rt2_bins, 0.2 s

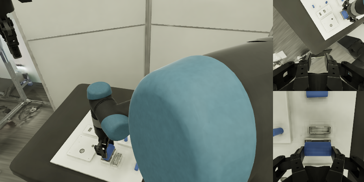R 317 185 65, -1 -1 -100, -99 14 1, 54. L 326 440 465, -1 1 -100, -65 -76 0, 30. Camera -123 -12 700, 79 14 -60, 18 -98 0

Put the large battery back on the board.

0 126 116 147 128 128 130 212 128 128 128 128 128 128 165
